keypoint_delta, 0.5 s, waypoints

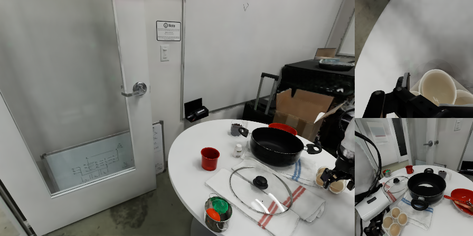R 670 586 498, 8 100 -4, -99 8 7, 84. Camera 612, 1 46 89, 100 -1 0

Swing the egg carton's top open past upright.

R495501499492504499492497505
